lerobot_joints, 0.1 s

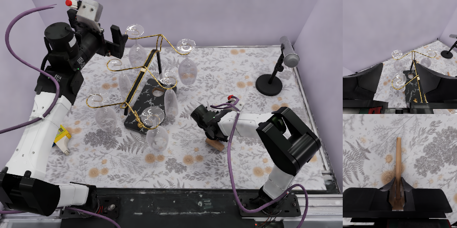R joints 40 98 48 -29 42 72, 285 -183 24, 55 -43 -72, -59 -81 2, 13. L joints -11 74 82 -9 14 5, 407 188 430, 91 -42 -3, -42 -90 -9, 92. Camera -190 3 940, 52 2 -85, 0 -100 -2
{"right_j1.pos": 40.2, "right_j2.pos": 97.8, "right_j3.pos": 48.4, "right_j4.pos": -29.3, "right_j5.pos": 42.3, "right_j6.pos": 71.8, "right_grip.pos": 14, "left_j1.pos": -10.6, "left_j2.pos": 74.5, "left_j3.pos": 81.6, "left_j4.pos": -9.4, "left_j5.pos": 14.1, "left_j6.pos": 5.2, "left_grip.pos": 100}

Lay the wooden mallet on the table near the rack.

{"right_j1.pos": 44.6, "right_j2.pos": 90.2, "right_j3.pos": 51.7, "right_j4.pos": -38.4, "right_j5.pos": 43.6, "right_j6.pos": 71.0, "right_grip.pos": 0, "left_j1.pos": -10.6, "left_j2.pos": 74.5, "left_j3.pos": 81.6, "left_j4.pos": -9.4, "left_j5.pos": 14.1, "left_j6.pos": 5.2, "left_grip.pos": 100}
